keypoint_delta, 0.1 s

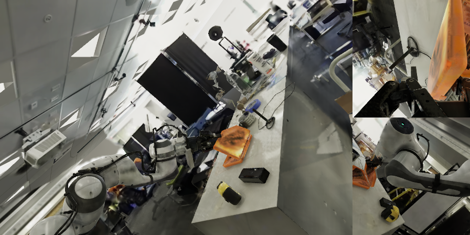R -25 303 939, 79 62 -4, -50 68 54, 47. Camera 442, -9 8 99, 66 75 0

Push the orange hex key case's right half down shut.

R482516513499503500493506507
